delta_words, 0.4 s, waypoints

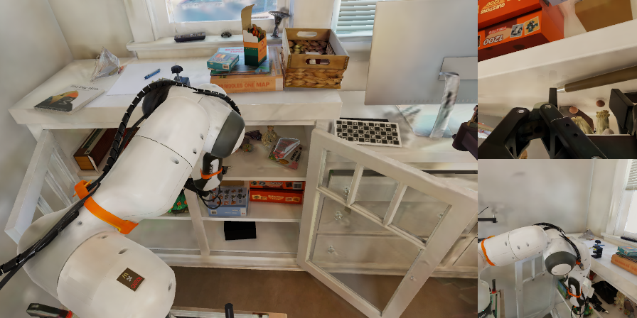R -137 827 937, 43 62 65, -83 0 55, 57. Camera 853, -4 64 76, 100 7 0

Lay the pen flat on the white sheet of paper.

R down 14 away 6 ccw 1
